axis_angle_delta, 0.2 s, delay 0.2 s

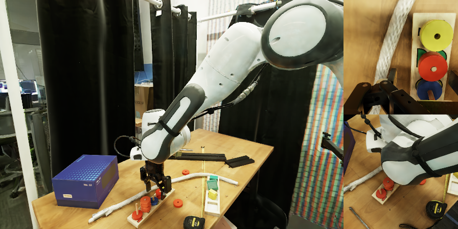R 595 137 25, -1 -1 -100, -98 -17 1, 71. Camera 125 470 495, 72 -65 -24, -68 -74 -2

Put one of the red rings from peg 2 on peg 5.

position: -0.8 -1.3 1.2; rotation: 0.57 -0.07 0.82 1.0; gripper: 7.0
